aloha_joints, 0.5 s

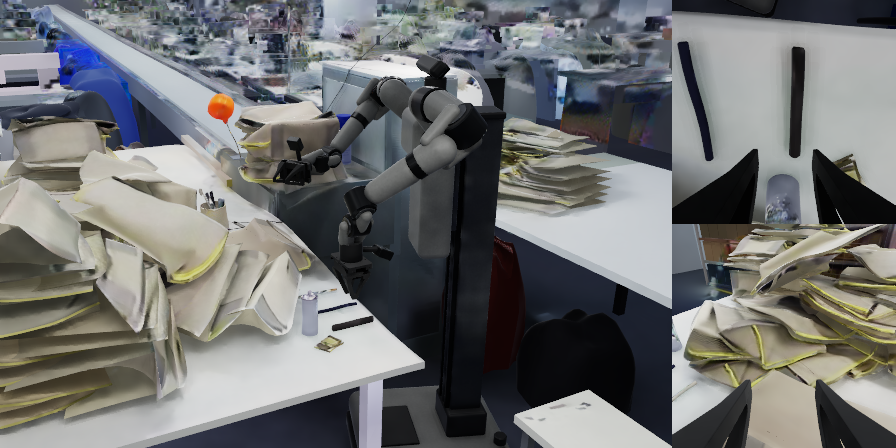R joints -41 86 -72 -116 59 -37 -24, 407 -162 242, 57 82 -8, 82 -57 0, 40. L joints -58 91 -81 -118 -52 -37 -41, 252 316 89, -1 0 -100, -35 94 0, 34. Camera 443 1799 812, -10 -93 -34, -99 10 0
[-1.004, 1.581, -1.407, -2.053, -0.903, -0.638, -0.720, 0.38, -0.711, 1.497, -1.263, -2.029, 1.023, -0.654, -0.423, 0.45]

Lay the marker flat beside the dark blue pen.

done
